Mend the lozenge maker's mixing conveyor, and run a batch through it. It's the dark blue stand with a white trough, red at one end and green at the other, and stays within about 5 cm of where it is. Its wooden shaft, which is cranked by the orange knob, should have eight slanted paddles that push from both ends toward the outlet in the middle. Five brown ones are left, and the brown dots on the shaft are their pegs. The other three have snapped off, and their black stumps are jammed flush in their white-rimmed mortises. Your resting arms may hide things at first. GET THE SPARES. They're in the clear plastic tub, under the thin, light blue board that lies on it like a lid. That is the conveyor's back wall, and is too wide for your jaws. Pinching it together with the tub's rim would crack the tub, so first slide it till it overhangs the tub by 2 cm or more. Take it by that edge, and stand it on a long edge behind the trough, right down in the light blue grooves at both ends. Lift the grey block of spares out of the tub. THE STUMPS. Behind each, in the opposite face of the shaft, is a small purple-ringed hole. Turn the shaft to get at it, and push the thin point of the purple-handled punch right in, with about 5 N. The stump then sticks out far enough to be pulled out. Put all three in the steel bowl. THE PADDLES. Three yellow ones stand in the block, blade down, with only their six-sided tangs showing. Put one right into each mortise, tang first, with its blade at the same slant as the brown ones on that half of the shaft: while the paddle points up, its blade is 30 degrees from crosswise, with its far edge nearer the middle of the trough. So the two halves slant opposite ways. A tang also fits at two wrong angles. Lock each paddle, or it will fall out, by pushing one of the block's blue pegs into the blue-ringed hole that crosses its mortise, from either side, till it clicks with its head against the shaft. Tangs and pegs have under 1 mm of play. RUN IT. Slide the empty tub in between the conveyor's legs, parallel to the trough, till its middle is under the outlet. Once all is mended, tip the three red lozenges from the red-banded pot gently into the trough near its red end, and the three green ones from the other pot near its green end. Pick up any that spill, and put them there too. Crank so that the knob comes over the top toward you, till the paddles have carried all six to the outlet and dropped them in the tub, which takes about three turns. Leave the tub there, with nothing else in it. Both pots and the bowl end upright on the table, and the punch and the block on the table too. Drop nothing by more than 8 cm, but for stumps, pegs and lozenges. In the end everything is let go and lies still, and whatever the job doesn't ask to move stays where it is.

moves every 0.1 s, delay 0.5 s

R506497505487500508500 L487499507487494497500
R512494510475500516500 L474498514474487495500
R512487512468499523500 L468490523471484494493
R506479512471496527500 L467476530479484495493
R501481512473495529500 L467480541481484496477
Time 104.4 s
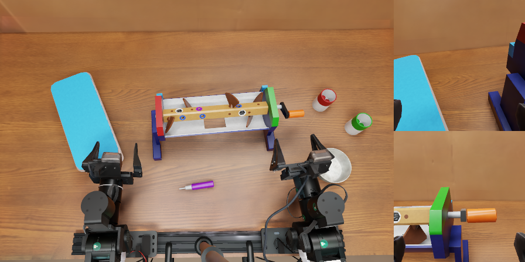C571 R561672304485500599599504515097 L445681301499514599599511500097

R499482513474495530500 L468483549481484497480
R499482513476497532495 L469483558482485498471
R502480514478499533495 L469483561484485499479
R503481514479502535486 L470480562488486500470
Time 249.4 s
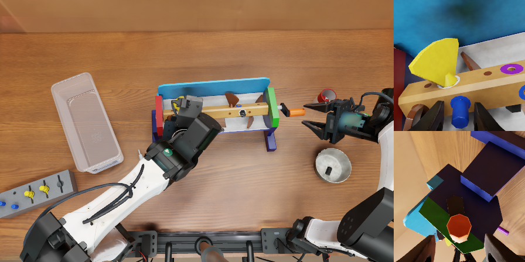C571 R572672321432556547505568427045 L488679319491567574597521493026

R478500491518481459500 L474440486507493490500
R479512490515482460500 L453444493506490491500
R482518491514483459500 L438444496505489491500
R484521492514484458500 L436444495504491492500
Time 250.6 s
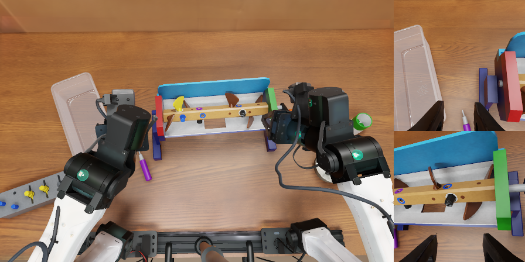C571 R542659311466575557594530517041 L453652307482569570598511514026

R507528525510500477500 L461530478496505497500
R508523529506502486500 L461534479498506497500
R510519520502503491500 L461543478497507496500
R512518510499503492500 L462548478497507496500
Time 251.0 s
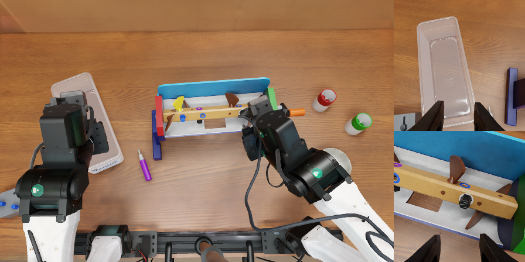C571 R531666310479570568590488541036 L432650301476573564596509526026

R511516504499503494500 L462550479498507496500
R511515503499504495500 L463549479499506496500
R511515503499505496500 L462546479500505497500
R512516502498505496500 L461546479500505498500
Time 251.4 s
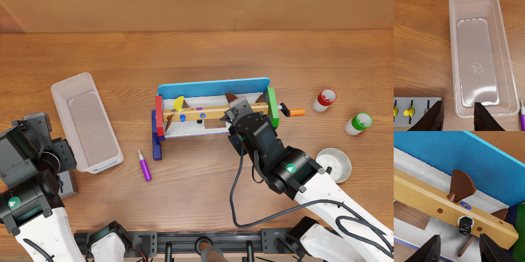C571 R528670317486564576584467543036 L412662292474578557593506535026

R510513502498504497500 L471543484500505498505
R506507502499503498500 L482540490501505499505
R503502501 L494536498502506500500
L502535502502505499500
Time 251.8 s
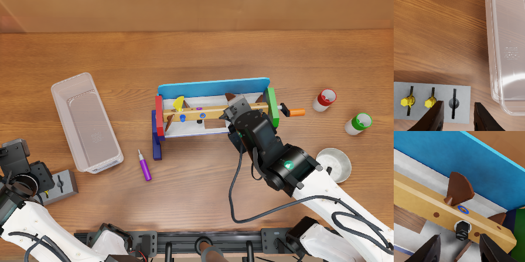C571 R528671318487564576583465544036 L395680282476582552592502540026

L506523503501505499500
L507510503501503499500
L503500504502503500500
L503499504502503500500
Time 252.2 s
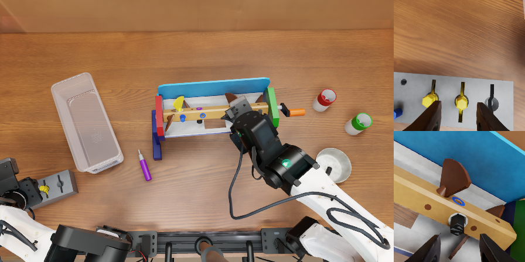C571 R531674319492565575583462541036 L382696275476583551591501541030

L503499504502503500500
L503499504502502500500
L502499503
L502499502
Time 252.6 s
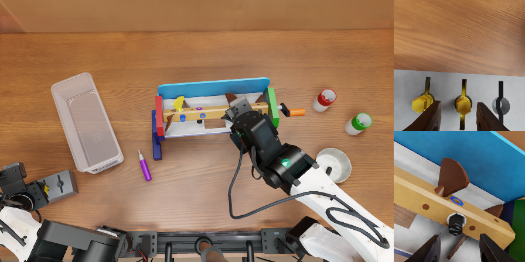C571 R531674319493565575583462541036 L383703275478583551592500540030

L502499502
hold
hold
hold
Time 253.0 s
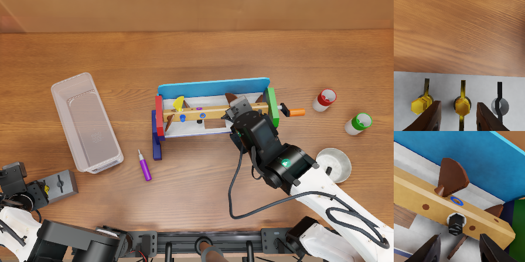C571 R531674319493565575583462541036 L384702275479583551592500539030

hold
R499503503500500500495 L500506500
R498505505500500500495 L500511500
R497506506 L502514499
